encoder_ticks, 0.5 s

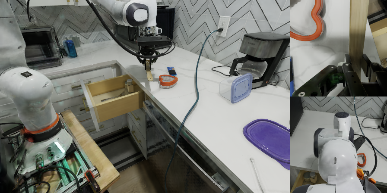R joints 19 4 -22 -119 2 124 -58, 557 -32 80, -1 -1 -100, -80 61 0, 23. Camera 29 -605 418, 54 62 -57, 74 -67 -2
2261,2094,1793,691,2071,3454,1385,23

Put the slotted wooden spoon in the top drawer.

2298,1935,1839,534,2011,3466,1762,0
